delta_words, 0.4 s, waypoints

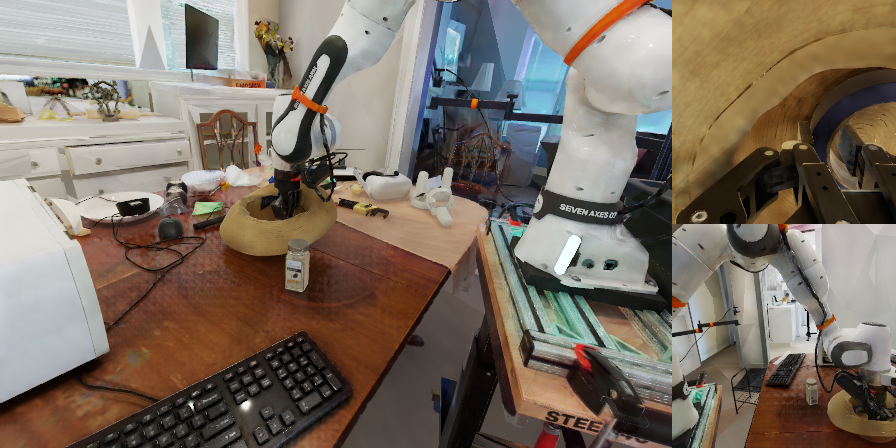R -111 386 843, -3 100 6, -33 5 -94, 26. Camera 421, 3 41 91, 100 -8 0

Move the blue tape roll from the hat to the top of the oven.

R left 2 away 1 tipaway 0 open 1
